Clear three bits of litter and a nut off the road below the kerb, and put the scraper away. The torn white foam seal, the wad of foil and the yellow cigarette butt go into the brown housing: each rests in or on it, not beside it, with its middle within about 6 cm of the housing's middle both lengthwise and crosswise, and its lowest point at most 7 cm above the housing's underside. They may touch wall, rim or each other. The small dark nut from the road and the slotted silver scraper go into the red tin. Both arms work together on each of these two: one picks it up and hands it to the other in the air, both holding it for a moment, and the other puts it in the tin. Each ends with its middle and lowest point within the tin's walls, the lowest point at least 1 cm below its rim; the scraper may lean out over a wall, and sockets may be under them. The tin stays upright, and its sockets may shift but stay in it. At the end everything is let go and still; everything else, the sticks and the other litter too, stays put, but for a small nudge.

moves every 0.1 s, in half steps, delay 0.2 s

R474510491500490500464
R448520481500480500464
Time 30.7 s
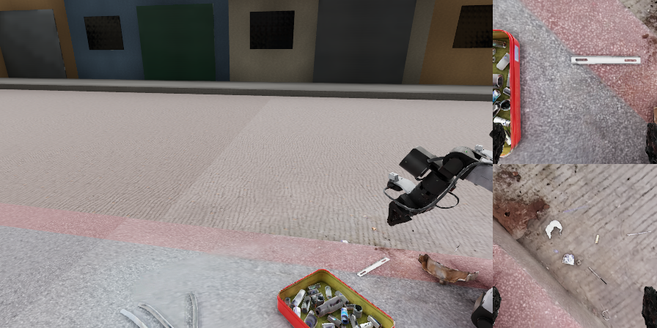C521 R731619518476589539584499554094 L613620443477589539584498554094

R411534468501466498481
R391538461504458501500
R372540458506454502500
R365538457509452505500
R358540459509452505500
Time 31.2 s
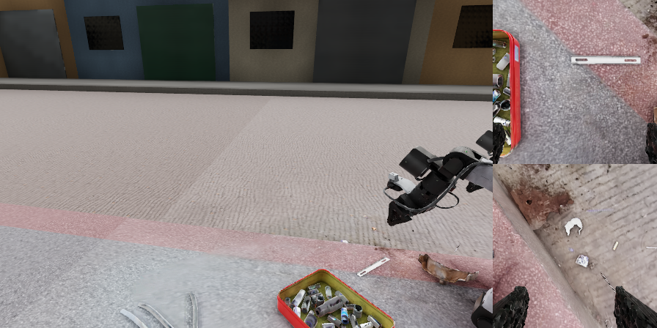C521 R715626511470591530570499572058 L613620443477589539584498554094

R353550462507452504500
R349556467506450502500
R347554466506448502500
R347552463506446505500
R345546459508442507500
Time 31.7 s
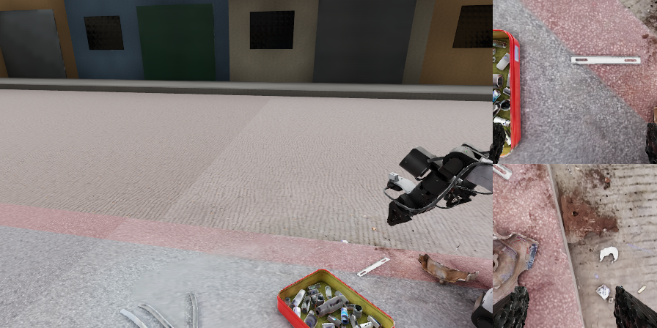C521 R690635500461590519542499591058 L613620443477589539584498554094

R339536456506440511500
R331526454505438515500
R332528450504436514500
R336532445501434511500
R340536441501434508500
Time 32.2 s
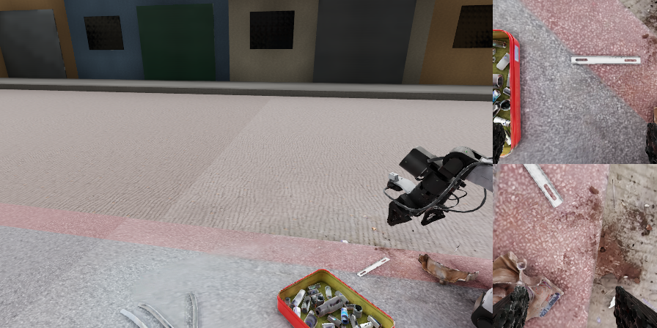C521 R658650491459591504503497600058 L613620443477589539584498554094

R347540439499434507500
R378550442497438503500
R412562445497440497500
R462564459495452493500
R491560468495460493500
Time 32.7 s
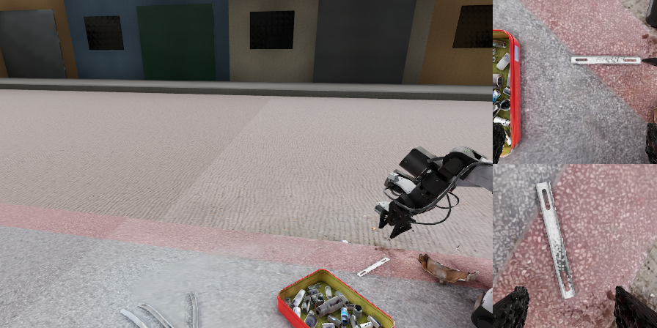C521 R625659483455589491466492594058 L613620443477589539584498554094

R508538475494472495500
R507520480493482496500
R507518482493488496500
R509520484492492493500
R507520485492494493500
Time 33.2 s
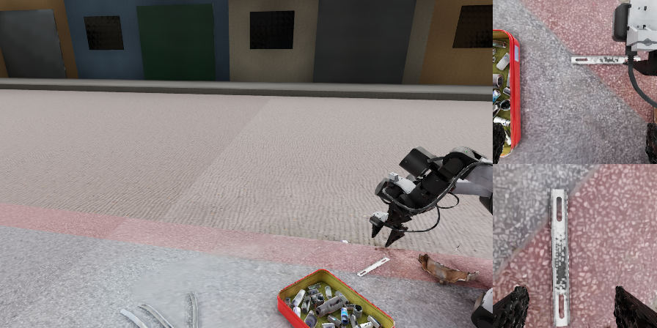C521 R621666480458589484450491586058 L613620443477589539584498554094

R507520485492494493500
R509518487492496493500
R506512490494498495500
R505502494
hold
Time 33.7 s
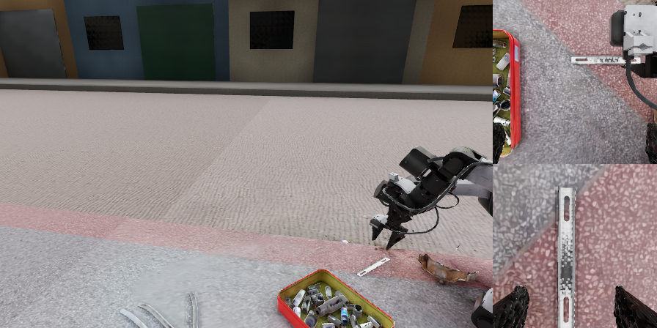C521 R621668478460590481447494585058 L613620443477589539584498554094

hold
hold
hold
R497498503
R496498502
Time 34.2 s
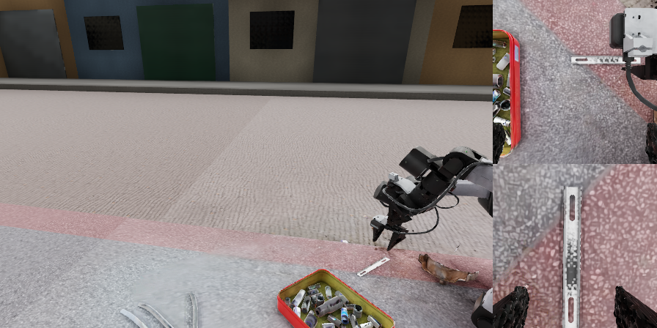C521 R622669478461590480447496585058 L613620443477589539584498554094

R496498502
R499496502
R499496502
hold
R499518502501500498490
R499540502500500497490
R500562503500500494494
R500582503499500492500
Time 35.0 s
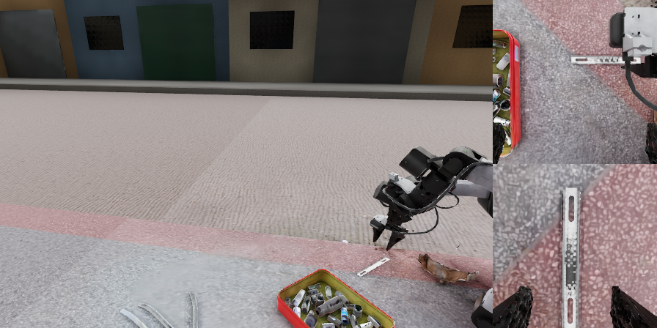C521 R621669478461590480447496585051 L613620443477589539584498554094

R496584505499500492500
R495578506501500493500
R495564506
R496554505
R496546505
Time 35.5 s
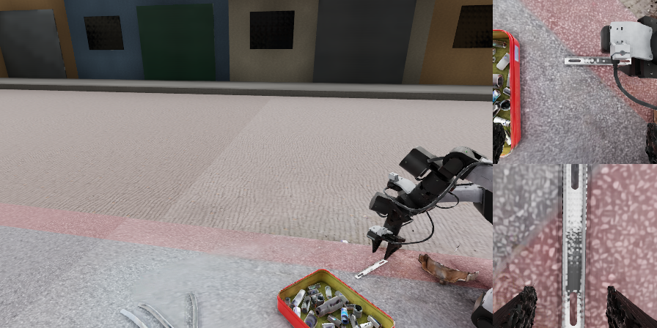C521 R622680478466591478447501585048 L613620443477589539584498554094

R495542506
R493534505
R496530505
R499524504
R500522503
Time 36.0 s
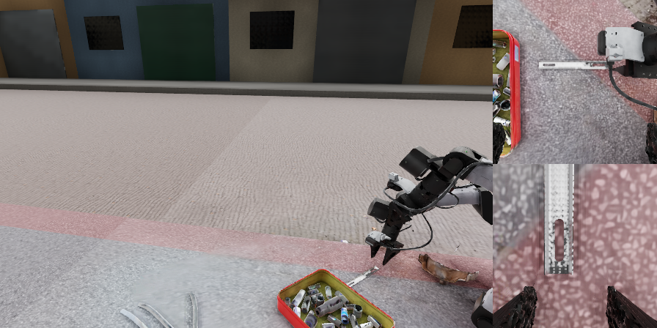C521 R622686478466592478447501585048 L613620443477589539584498554094

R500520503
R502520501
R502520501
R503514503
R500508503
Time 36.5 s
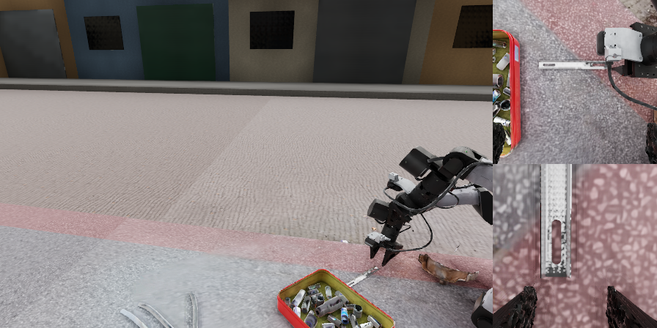C521 R621688478466591478447501585048 L613620443477589539584498554094

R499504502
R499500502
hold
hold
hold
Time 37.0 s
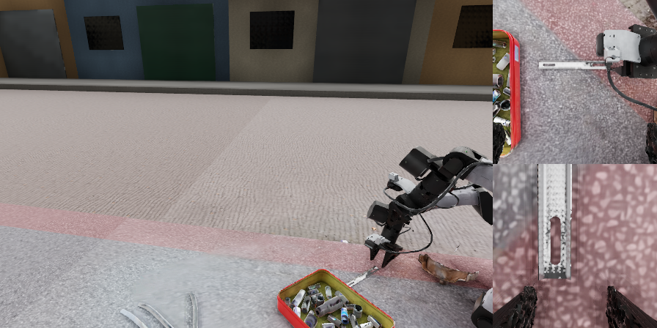C521 R621690478466592479447500585048 L613620443477589539584498554094

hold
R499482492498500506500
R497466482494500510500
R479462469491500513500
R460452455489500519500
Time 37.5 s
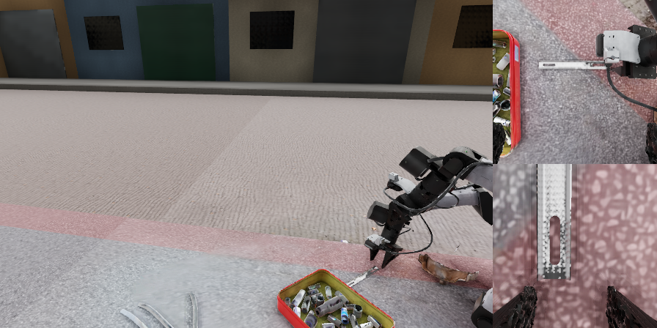C521 R622690478466592479447500585048 L613620443477589539584498554094

R445452447486500522500
R435454447485500524500
R433460458483502522500
R434470466483504522500
R450490472484504515500
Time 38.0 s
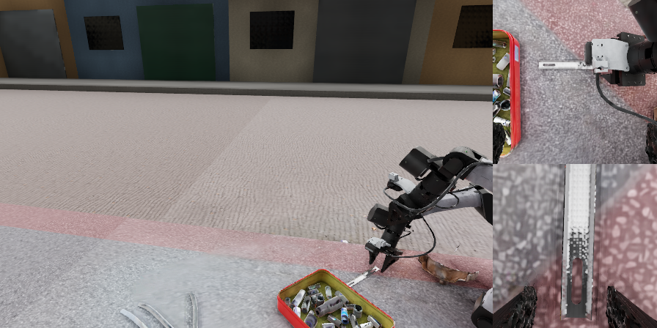C521 R618689471462589476445499583048 L613620443477589539584498554094

R460500476488504511500
R465498480489504509500
R466494484491504511500
R471488488492502509500
R475488492492502509500
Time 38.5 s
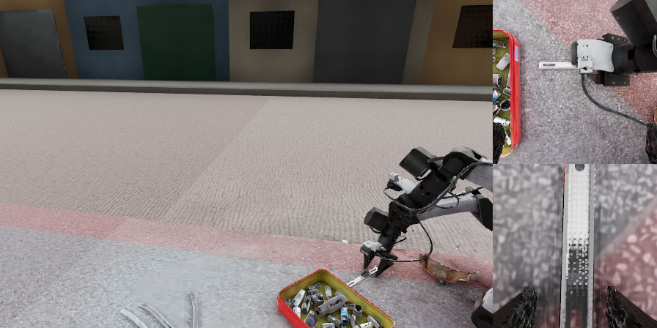C521 R611690467457586473445499584048 L613620443477589539584498554094

R480490493492502506500
R484490494493502505500
R487490494493502505500
R488490492493502505500
R490490494492502503500
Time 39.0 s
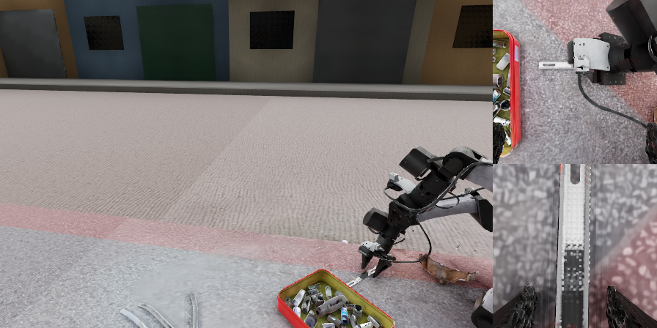C521 R608691466455585473445498584048 L613620443477589539584498554094

R490490494492502503500
R490490494493502505500
R491490495
R493490499
R496492499
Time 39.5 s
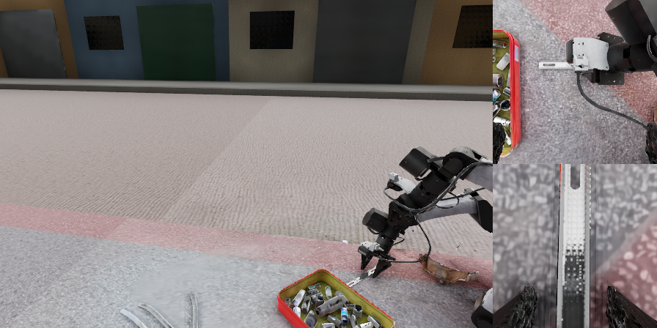C521 R608690465454584471446499584048 L613620443477589539584498554094

R498494499
R499494502
R499496502
R500496503
R500496503
R500496503
R502496501
R502496501
R500496500
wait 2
R502500501
R502502501
R502504501
R502506501
R503510500
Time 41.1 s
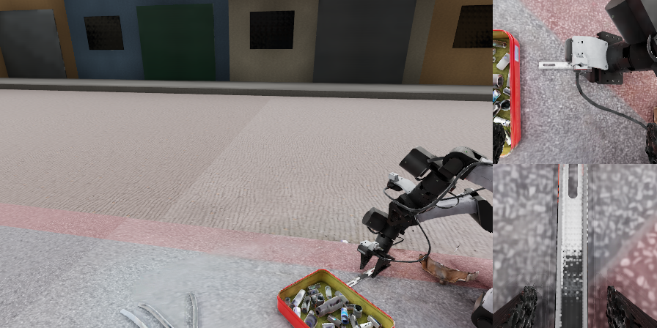C521 R607690465452583470446500584048 L613620443477589539584498554094

R504512501
R504512501500500497460
R506512500500500497460
R506510500500500497472
R507514501501500496484
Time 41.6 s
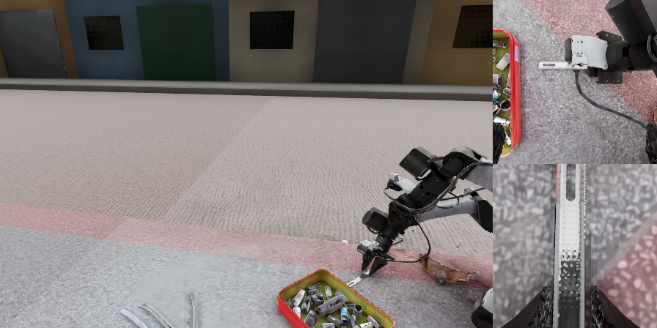C521 R606689465451582470446499584021 L613620443477589539584498554094

R509514502
R509514502
R509514502
R514490502
R524464500
R540426500
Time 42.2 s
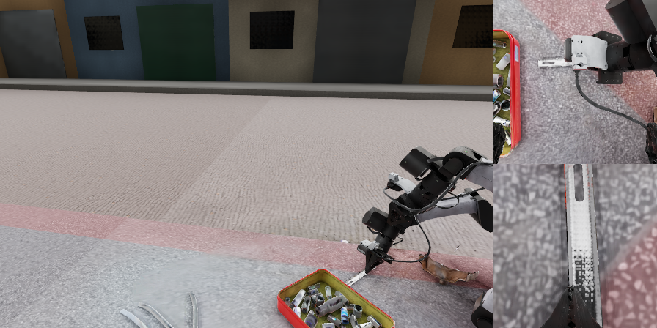C521 R606689465451582470446499584000 L613620443477589539584498554094

R554386499
R565358501497508500500 L509508508500502494460
R572346502493516508500 L518516516500502487460
R572372502482536508500 L530528526500504479460
R562404508472554510500 L542540537501506469475
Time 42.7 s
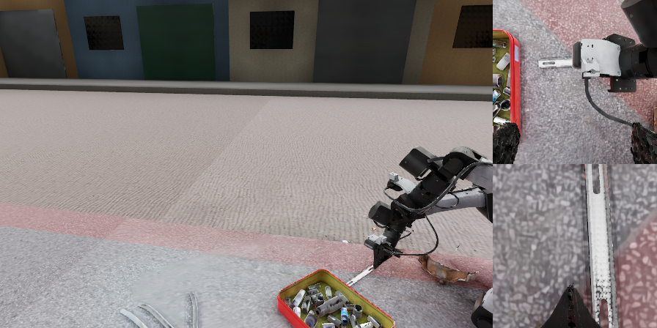C521 R614680463455584469447502585000 L614620443477589539584498554065

R547428516464566517500 L553550546500506460485
R535436520462574520500 L562554551501506456500
R531430522461576524500 L569556555502508452500
R524420524461578530500 L572556557502508449500
R526418528463580531500 L571552562505506449500
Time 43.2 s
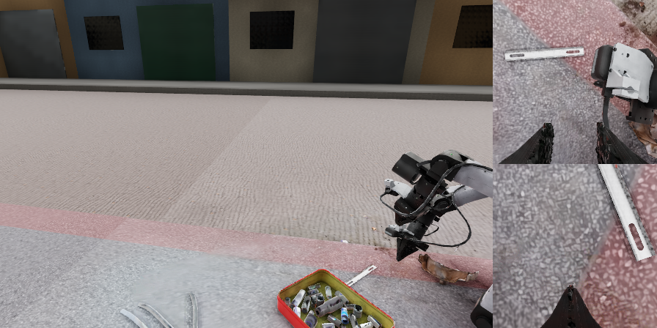C521 R632673462448581472476518595000 L621627450494592538585485550031

R528420532463582531500 L571550564505506449500
R529424533464584530500 L571550564505506449500
R531426535462584528500 L571548564506506447500
R532428533462584528500 L571550562506506447500
R536430531464582527500 L572548560506506447500
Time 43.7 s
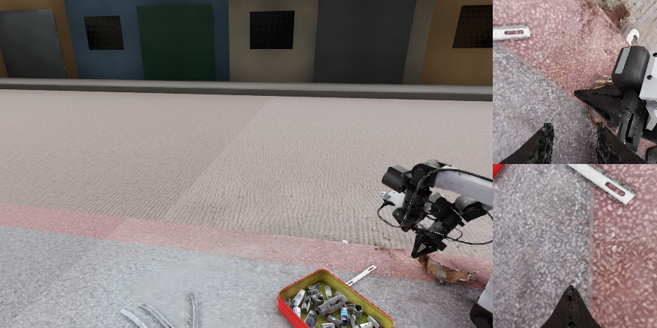C521 R644669463434573481515537592000 L631637459520591536581464547031

R538434530464582527500 L568542553505506451500
R539436526465578525500 L563538549505506454500
R533442523469570523500 L555532540506506460500
R529446525473564522500 L549528532505504464500
R519452524480552520500 L543520524505504470500
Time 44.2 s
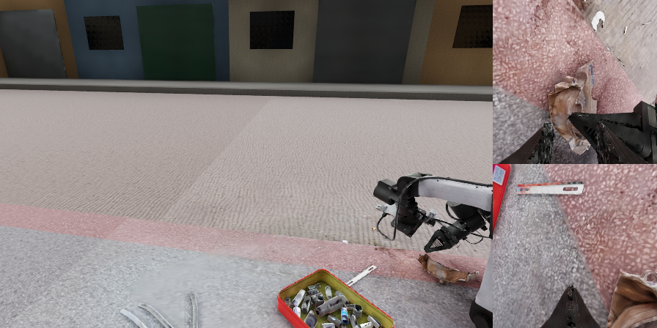C521 R656665466425567499550557565000 L642648469545582535570443543031

R513458522487542518500 L537514519502502473500
R506462518493528515500 L529508512503502479500
R500466516497520513500 L522504508502500483500
R497466513500512513500 L519502503499500486500
R496468510502510513500 L517500502498500487500
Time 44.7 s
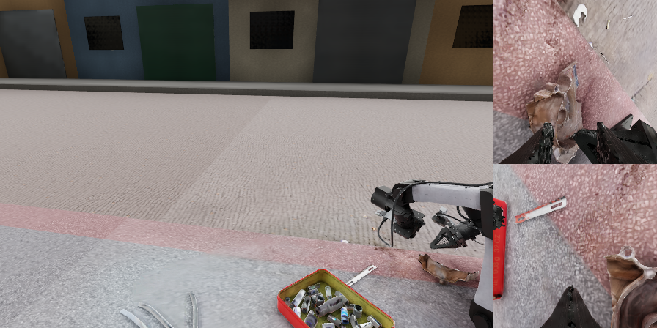C521 R662662468424564512563567540000 L647653473555575536563434541031

R496468510504508511500 L518500500498502487500
R495466509505506512500 L518502500498502487500
R493468508504504511500 L514502499498502490500
R493476505502502510500 L510502498498500493500
R495488503 L505500497
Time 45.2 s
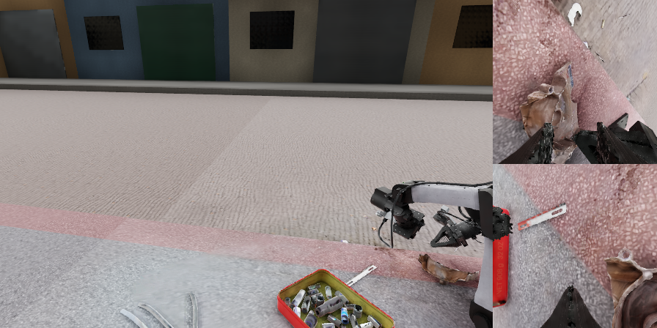C521 R662660469423562515563568538000 L649653474558573537561432540031

R496492502
R497496500
hold
hold
hold
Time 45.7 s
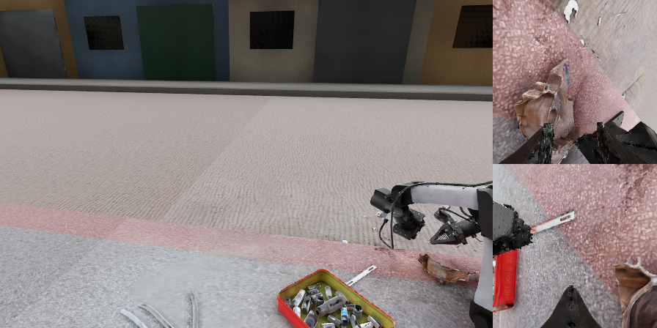C521 R661658469421560516561570538000 L650653474560572536559430540031

L491492495495490503528
L482482490490480505528
L466474484482466511514
L452466477477454517500
L436466473472442523500
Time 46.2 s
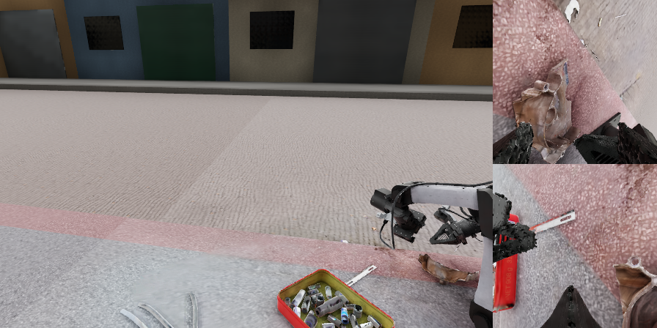C521 R661658469421560516561570538000 L649653474559572536556431545058

L420470470468432525500
L406486471466426527500
L399498473464424527500
L396506473464424530500
L391508477465424531500
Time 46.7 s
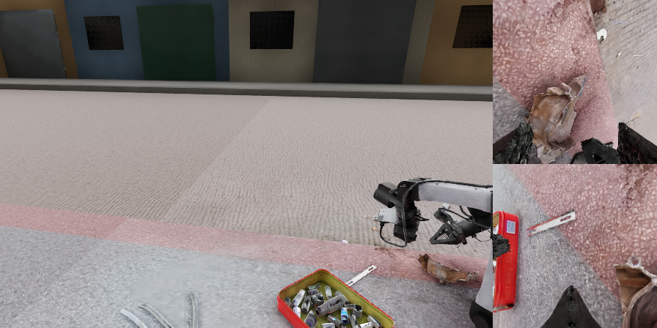C521 R661658469421560516561570538000 L641652470541583537542447573058

L386508478466424534500
L381510479466422534500
L379518480466422534500
L378524479464422532500
L378524479463422534500
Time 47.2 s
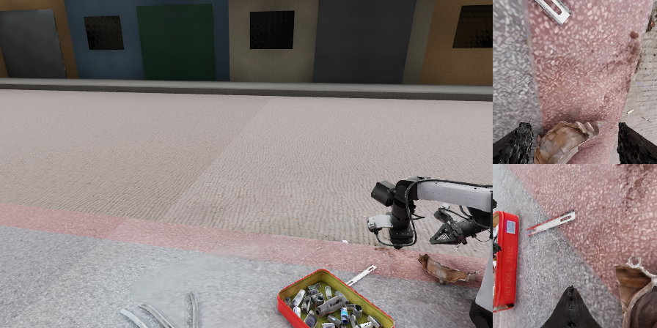C521 R661658469421560516561570538000 L628656466517595527511470595058

L378520479463422534500
L383520476463422534500
L387522471463424534500
L401520467465432531500
L414518465465438528500
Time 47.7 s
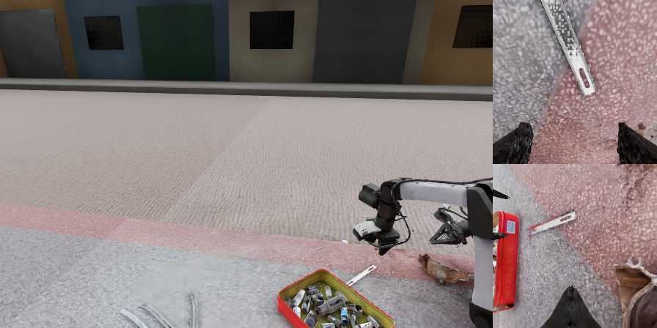C521 R661658469421560516561570538000 L612664466497600509473490596058

L431508464471450525500
L442502466473460522500
L456492465480474517500
L462488467484482515500
L469486468485488514500
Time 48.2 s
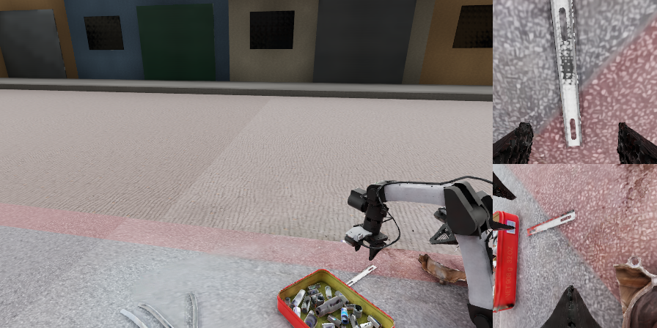C521 R661658469421560516561570538000 L602670465489599494448499585058

L471486469487492512500
L472486471487494509500
L474486472487494509500
L476488476489494509500
L484494481491496508500
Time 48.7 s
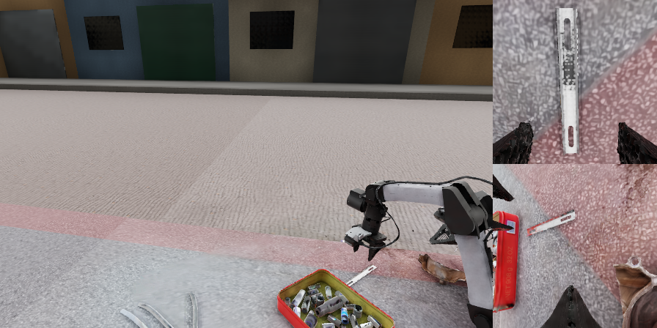C521 R661658469421560516561570538000 L600670464486599491443500582058

L492498488493500505500
L497500495
hold
hold
hold
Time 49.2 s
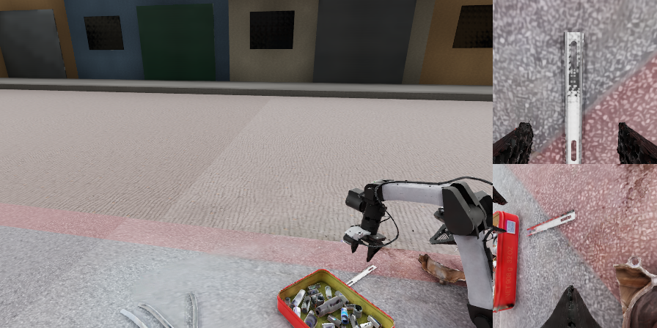C521 R661658469421560516561570538000 L598669461483597486442502581058

hold
L506520505507500492490
L509542508510500485490
L515564510517500478495
L521582516521500473500
L523582522526502473500
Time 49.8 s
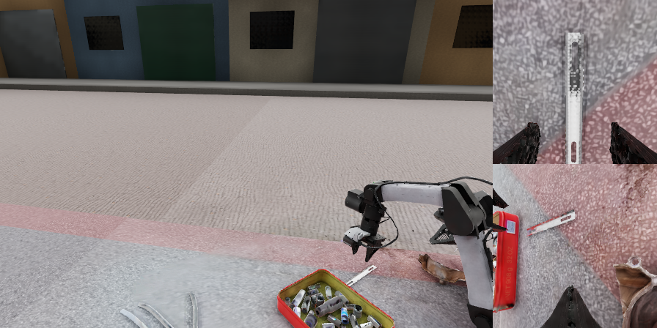C521 R661658469421560516561570538000 L598670460485598486440502580048

L521574531528504474500
L515562532526506483500
L512556529522506487500
L510548525518506492500
L509542523514506493500
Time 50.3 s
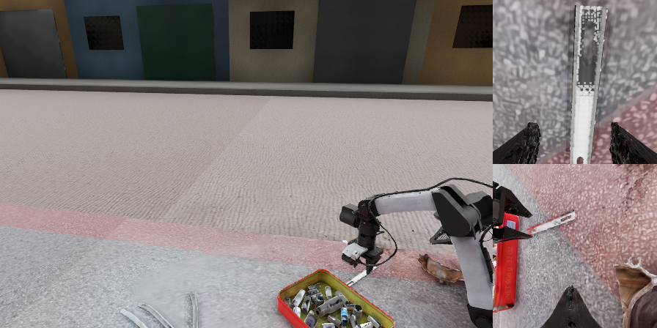C521 R661658469421560516561570538000 L600682460498600493439504579048

L507534519511504496500
L507528517511504496500
L508520512508504497500
L508516512508504497500
L509514511507504495500
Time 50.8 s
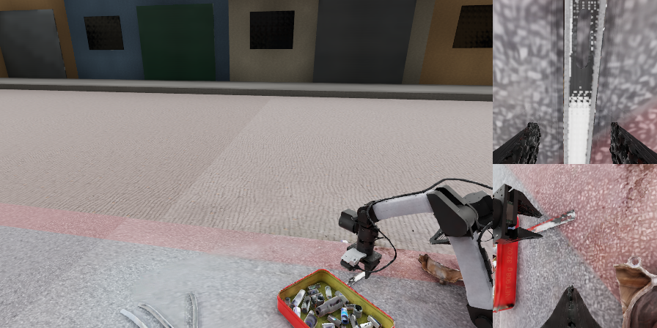C521 R661658469421560516561570538000 L601688462500600497439502579048

L511514509507504495500
L511514509507504495500
L511512509507504495500
L509510508507504495500
L505506507505504497500
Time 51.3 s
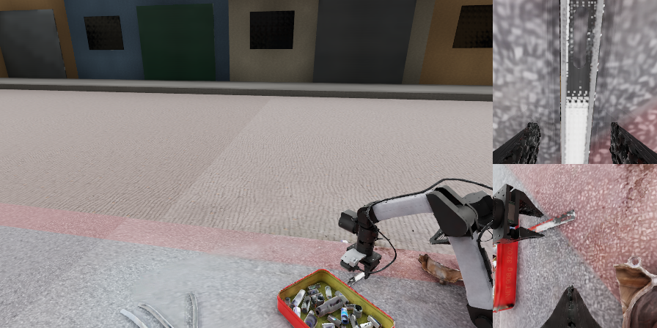C521 R661658469421560516561570538000 L601689462500600498439502579048

L503502505
hold
hold
hold
hold
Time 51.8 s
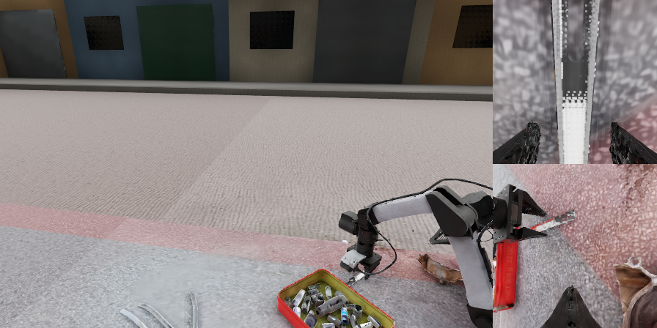C521 R661658469421560516561570538000 L602690463502600500441501581048

L500502497
L500504497
L500506497
L498506499
L497506500
L499506502
L499506502
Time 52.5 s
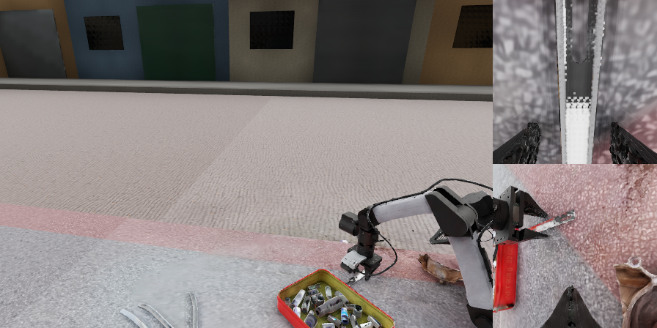C521 R661658469421560516561570538000 L602691463502600500441501581048

L499506502
L497506500500500500460
L497506500500500500460
L500506500498500499472
L500506500498498499480
L498506499498500499480
